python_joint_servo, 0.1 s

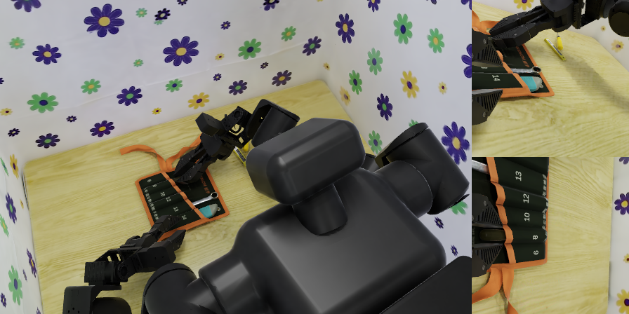R joints -22 -14 25 -90 14 30 69, 489 31 23, 11 76 -64, 99 -14 0, 21. L joints 20 26 8 -117 -27 -30 -61, 335 119 60, 41 -75 -52, -70 10 -71, 28. Camera -203 281 1108, 50 -31 -81, -53 -85 0
right.servo_j([-0.390, -0.250, 0.444, -1.568, 0.247, 0.516, 1.212])
right.gripper.move(0.021)
left.servo_j([0.354, 0.450, 0.148, -2.042, -0.476, -0.519, -1.057])
left.gripper.move(0.028)

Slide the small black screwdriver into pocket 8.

right.servo_j([-0.392, -0.252, 0.443, -1.578, 0.246, 0.525, 1.220])
left.gripper.move(0.030)
